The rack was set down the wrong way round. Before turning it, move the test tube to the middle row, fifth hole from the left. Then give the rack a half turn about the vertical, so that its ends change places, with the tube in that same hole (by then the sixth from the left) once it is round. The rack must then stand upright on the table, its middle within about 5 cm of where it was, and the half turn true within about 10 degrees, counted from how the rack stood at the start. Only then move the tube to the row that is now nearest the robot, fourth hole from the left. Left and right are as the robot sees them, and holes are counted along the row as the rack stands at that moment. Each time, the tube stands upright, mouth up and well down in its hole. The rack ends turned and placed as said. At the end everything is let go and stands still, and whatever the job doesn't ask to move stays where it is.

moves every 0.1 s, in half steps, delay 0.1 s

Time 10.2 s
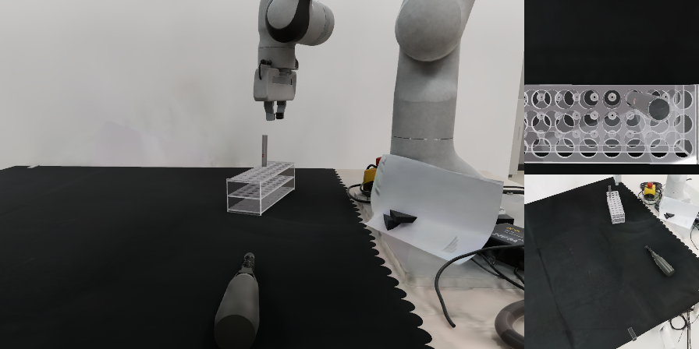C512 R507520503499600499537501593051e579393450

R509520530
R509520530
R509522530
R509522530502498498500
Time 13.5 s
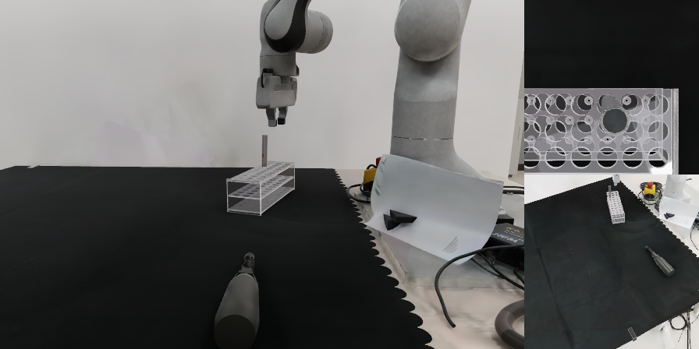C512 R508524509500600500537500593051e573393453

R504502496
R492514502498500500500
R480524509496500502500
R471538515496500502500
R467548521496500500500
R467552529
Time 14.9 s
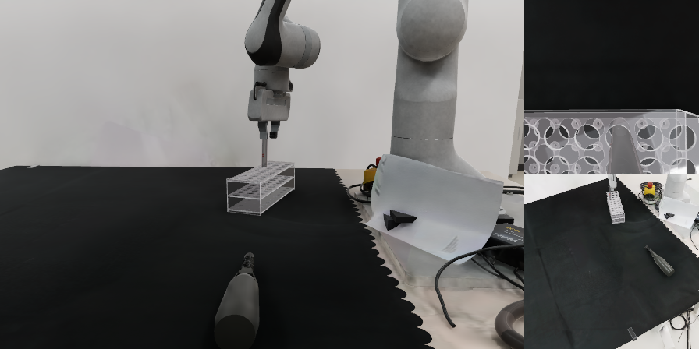C512 R503532510496600495538507592051e559396458

R487526517
R489522516
R489518516504498498494
R489516514504498498494
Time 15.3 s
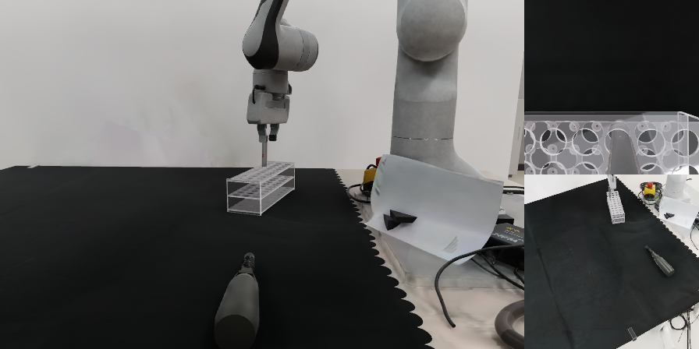C512 R503534510496600495537506593049e557396459

R489516514504500498487
R490516512504500496487
R492514510502500496487
R496510506502500498488
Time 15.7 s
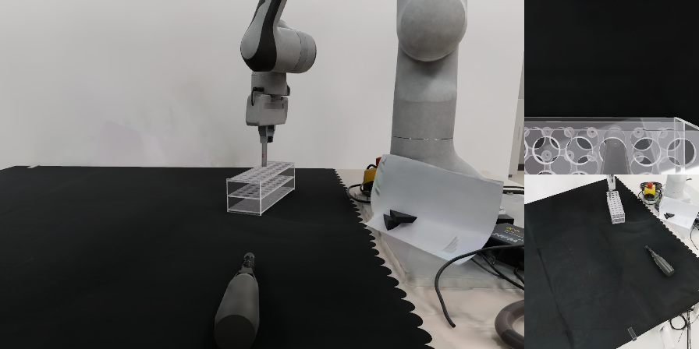C512 R502535511497600496537505593023e555397459

R498504502500500500487
R500498500500502500490
R504498496500502500491
R504498496500500500495
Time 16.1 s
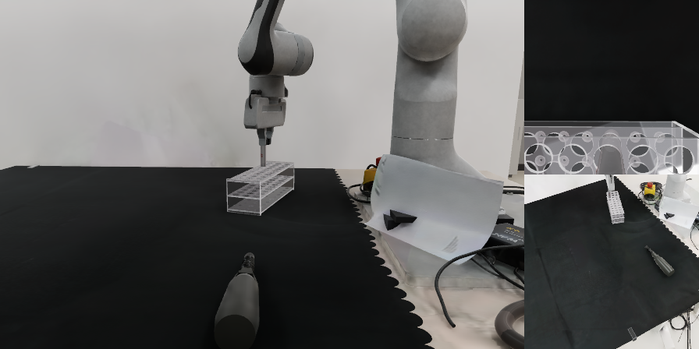C512 R501536512498600497537504593015e552398460

R504498496500500500495
R504498496500500500495
R504498496500500500504
R504498496
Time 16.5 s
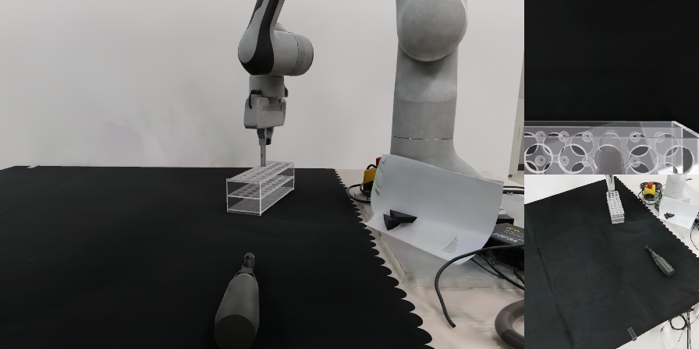C512 R501536512498600497537504593015e552398460

R504498496
R504498496
R504498496
R504498496
R504498496
R504498496
R504498496
R504498498
R504480498
R504462498
R504438500498500498500
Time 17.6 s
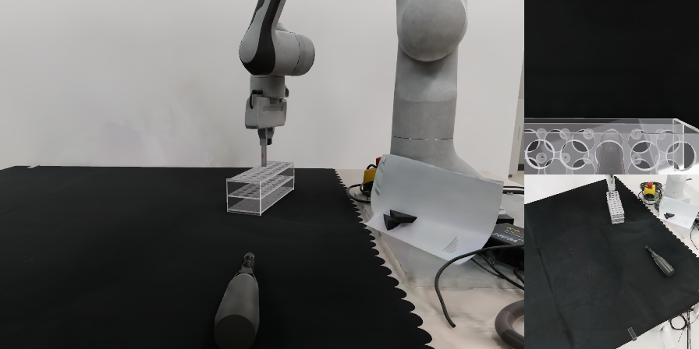C512 R502536512498600497537504593015e554397459

R502420502
R502408504
R502404506
R502404508
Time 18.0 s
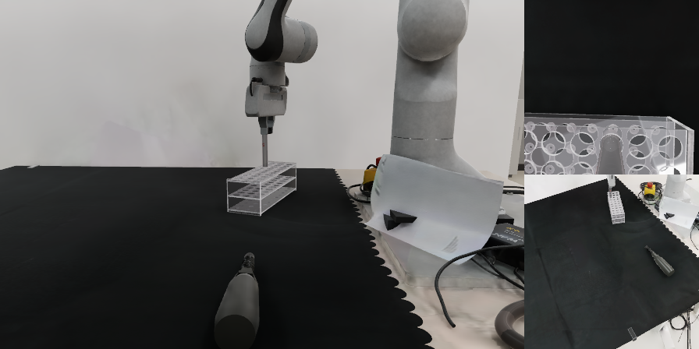C512 R502528511499600496536504593015e562395457

R504406512
R507406514
R507406516
R500430490504502500500
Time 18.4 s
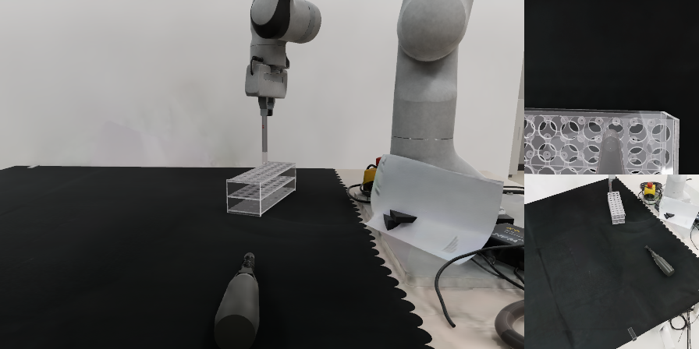C512 R502516510498600495536505593015e574393453

R493454462506502500500
R490482438508502498500
R491498428506502496500
R496504436506500496500
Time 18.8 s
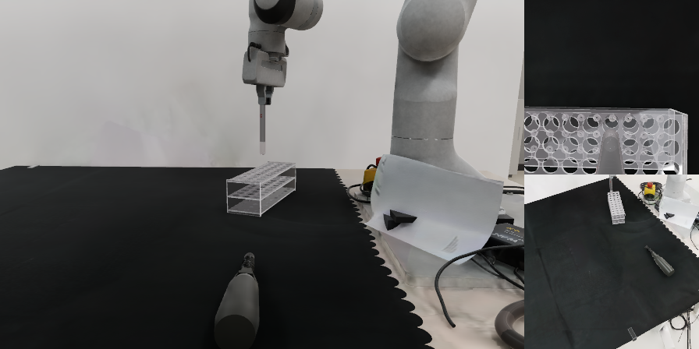C512 R501511503498600496537504593015e582393449

R496506454506500498500
R495506468506500502500
R493506478506500502500
R491504484506500502500
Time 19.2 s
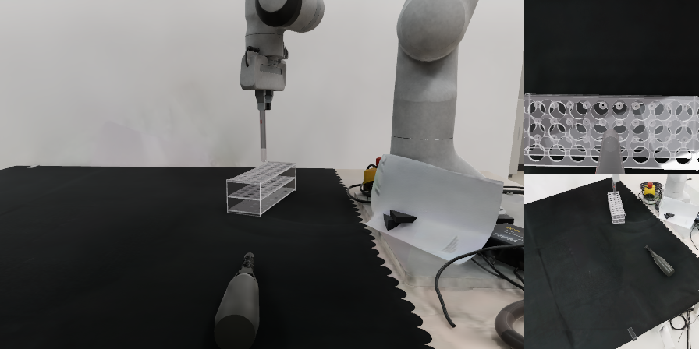C512 R501514494500600497537502593015e583393447

R492502488506500502500
R492504496
R492506502
R492508506
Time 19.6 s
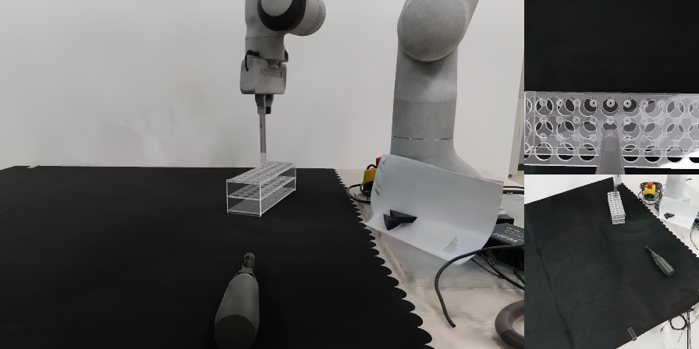C512 R501516491500600498537502593015e583393447

R492510508
R490508510
R490504512
R488502512
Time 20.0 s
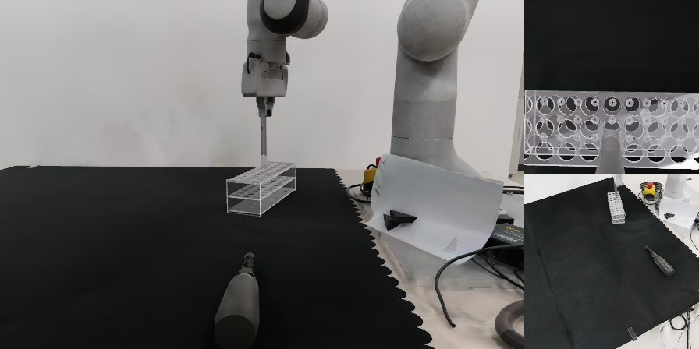C512 R501517490499600498537502593015e583393447

R489500514
R487500515
R487500515
R488502512
R490502512
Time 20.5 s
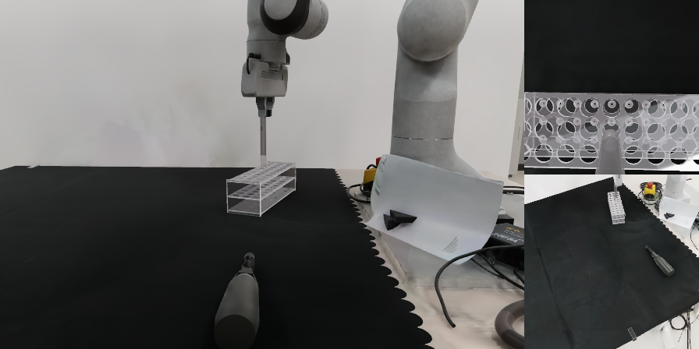C512 R501517491498600499537501593015e582393447

R492500510
R494500508
R496498506
hold
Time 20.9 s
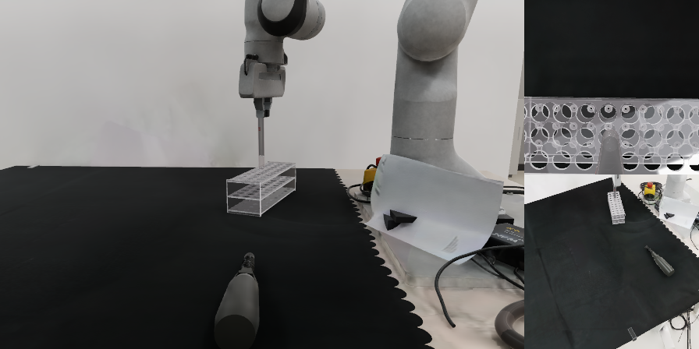C512 R499517492499600500537500593015e580393448

hold
R504498500
R506498500
R506498500
R506498500
R504498498
R504498498
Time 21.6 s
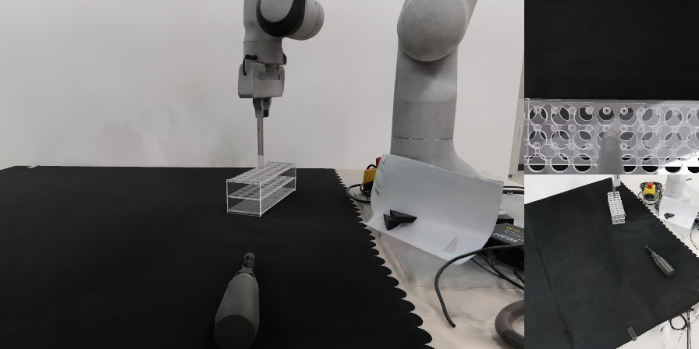C512 R499517492499600500537500593015e580393448

R504498496
R504498498
R504498498
R504498498
R502498498
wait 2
R504498492
R505498486
R505498482
R505498486
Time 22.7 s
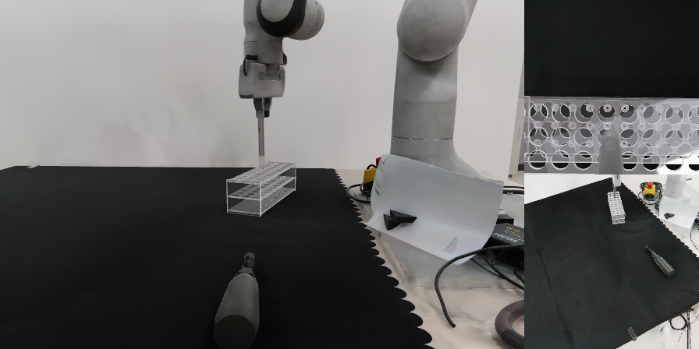C512 R500517492500600500537500593015e580393448

R504498490
R502498494
R502498496
R500502498
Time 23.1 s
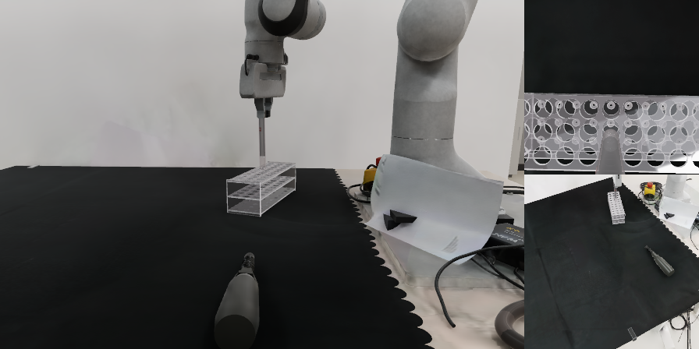C512 R500517490500600500536500593015e581393447

R498504498
R498508498
R498510498
R496512500
R496514500
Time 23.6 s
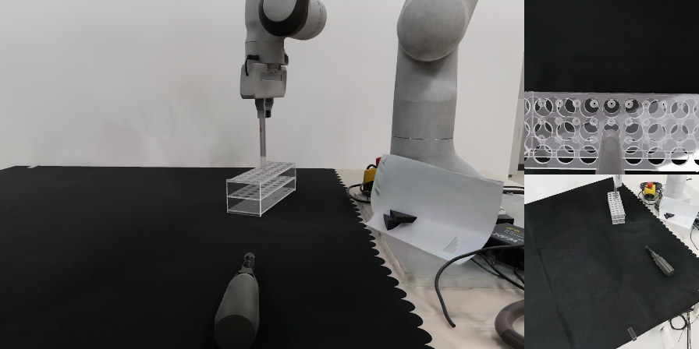C512 R501518490500600500537500593015e581393447

R494516500
R494518502
R492524502
R492528504
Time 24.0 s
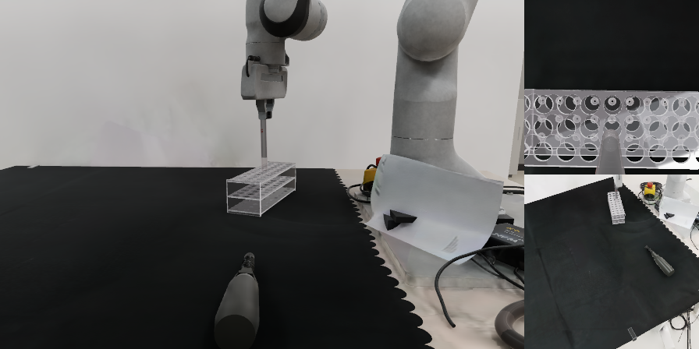C512 R501518490500600500537500593015e581393447

R490534504
R490536506
R488538506
R490540506
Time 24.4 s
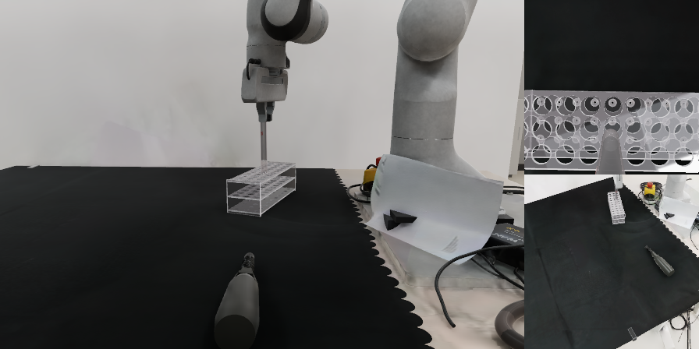C512 R501520490499600500537500593015e580393448

R490542504
R490542504
R490542504
R490540504
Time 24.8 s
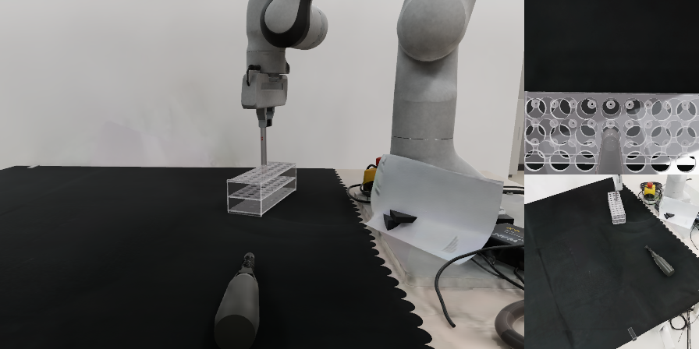C512 R501523490500600501537500593015e576393449

R490534504
R488532502
R488532502
R488534502
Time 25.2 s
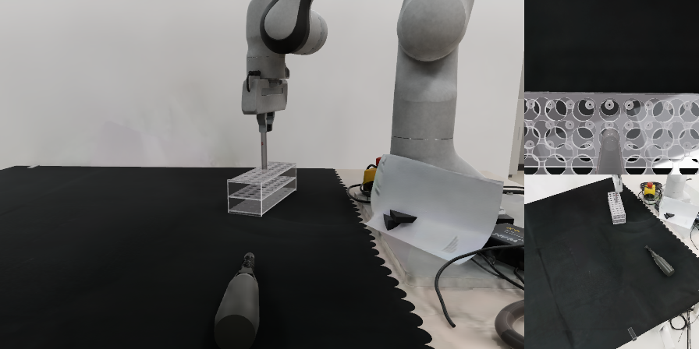C512 R501526490500600501537499593015e573393450

R488538502
R488540502
R488540502
R488540500
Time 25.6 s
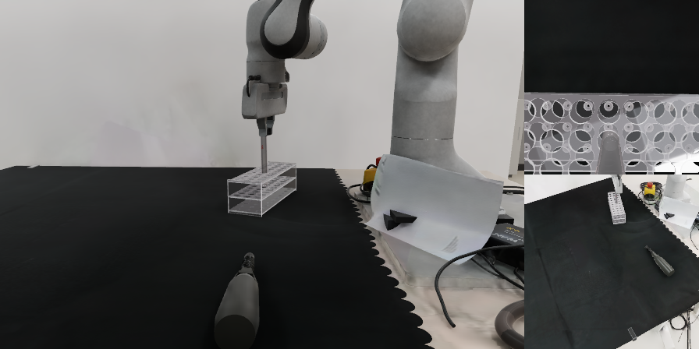C512 R501528490500600501536499593015e570393451

R488540502
R488540502
R490540504
R490534504
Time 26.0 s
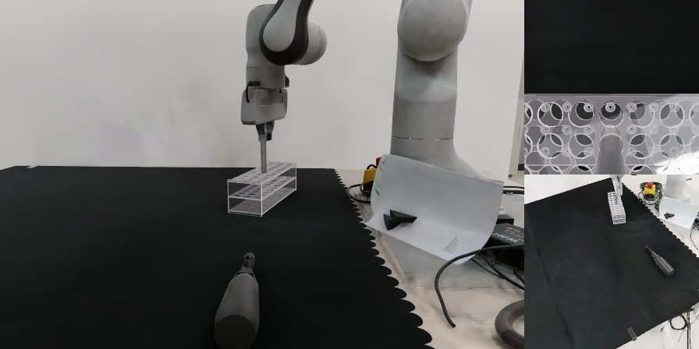C512 R501531490500600501537499593015e566394452

R490530506
R492528506
R490526506
R490528506
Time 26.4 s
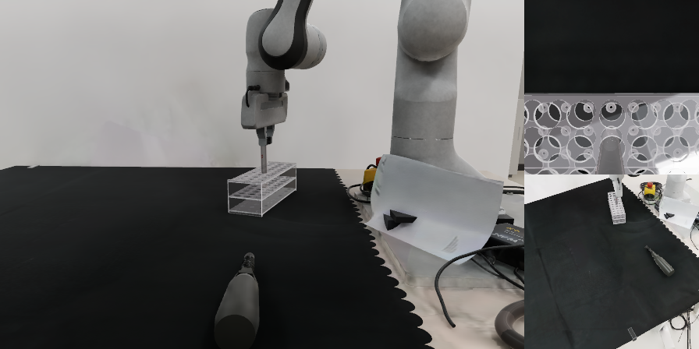C512 R501533489500600501538499593015e564394453

R490528506
R490530506
R490530506
R492530506
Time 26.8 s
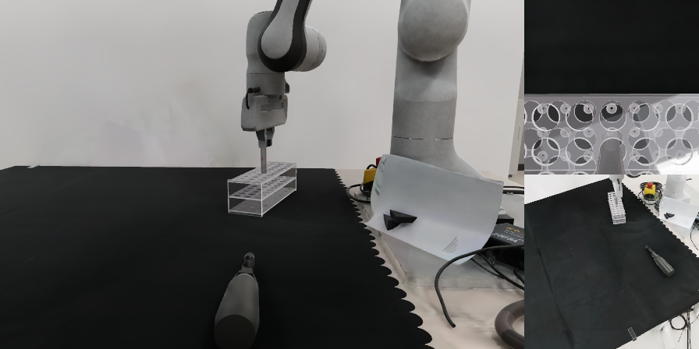C512 R501535489500600501538499593015e562394453

R490526506
R490524506
R490520506
R490518506
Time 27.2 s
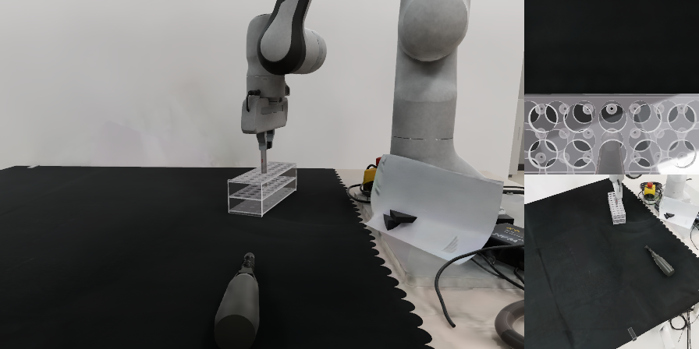C512 R501536489500600500538500593015e561395454

R490518508
R490518508
R492518508
R492514508
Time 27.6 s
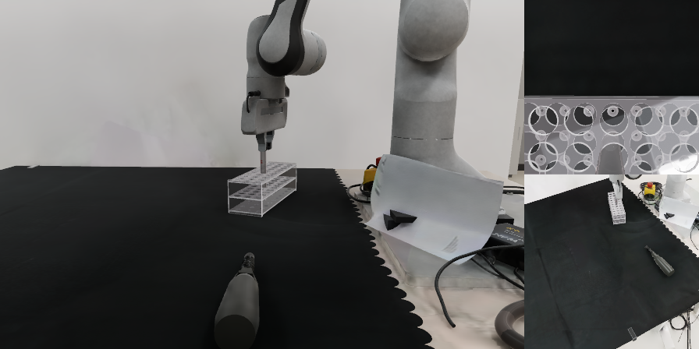C512 R501536489499600500537500593015e560395454

R500500500
hold
hold
hold
R500500500500500500525
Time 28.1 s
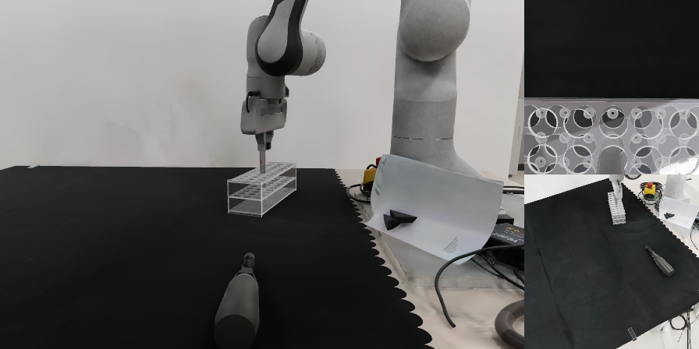C512 R500536490498600500537501593015e559395454

R500500500500500500525
R500500500500500500519
hold
hold
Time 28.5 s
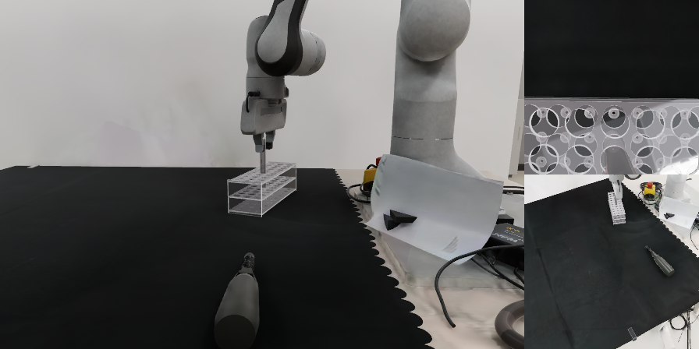C512 R500537489499600500536501593040e559395454

hold
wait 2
R514486495502500504500
R528474489502500506500
R554458486504500512500
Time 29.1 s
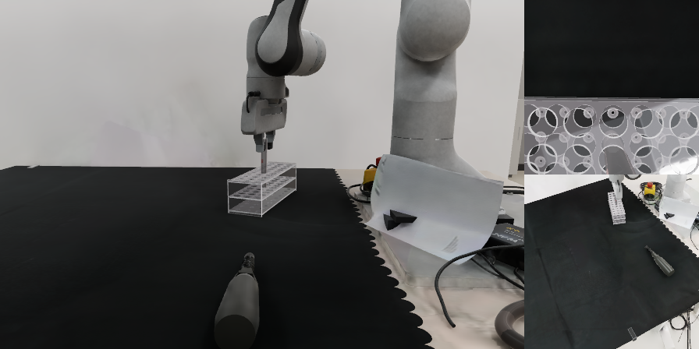C512 R501537490499600500536500593037e561395454

R575440481507502518500
R586448505509504526500
R589464529509506530500
R584482547509506532500e642514555
